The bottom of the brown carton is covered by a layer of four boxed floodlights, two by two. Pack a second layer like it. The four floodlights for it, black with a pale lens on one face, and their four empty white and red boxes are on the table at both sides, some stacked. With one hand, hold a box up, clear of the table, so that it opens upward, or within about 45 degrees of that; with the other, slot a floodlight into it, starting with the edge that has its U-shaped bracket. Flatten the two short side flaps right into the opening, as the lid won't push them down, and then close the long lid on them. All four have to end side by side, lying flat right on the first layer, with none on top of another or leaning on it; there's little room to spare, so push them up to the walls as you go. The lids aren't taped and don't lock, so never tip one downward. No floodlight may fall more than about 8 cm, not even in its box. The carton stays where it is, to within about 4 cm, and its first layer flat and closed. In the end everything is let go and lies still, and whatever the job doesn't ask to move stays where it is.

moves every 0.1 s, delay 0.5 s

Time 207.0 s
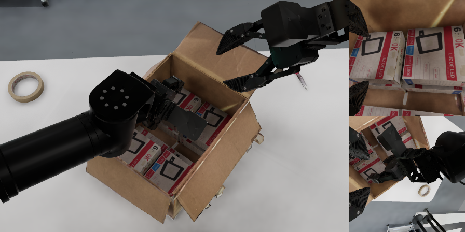C560 R521624347436574520479459589050e612601269 L497683362518588544447546429075e427604275

L497448475500501500505
L498449476
L497450477
L499465483
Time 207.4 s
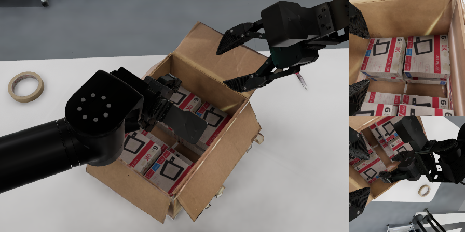C560 R521624347436574520479459589050e612601269 L496666353518588544447546429073e417599273

L500478489
L499493493e497501498
L500498497e499504499
L500503498
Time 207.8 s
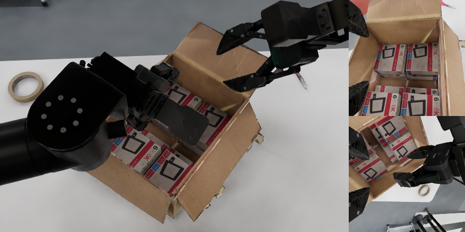C560 R521624347436574520479459589050e612601269 L494645343518588544447546429077e411591272

L500503498
L500503498
L500503498
L500503499
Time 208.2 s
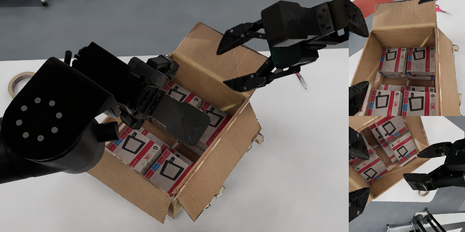C560 R521624347436574520479459589050e612601269 L494639341519588544447547430077e409588271

hold
hold
hold
hold
hold
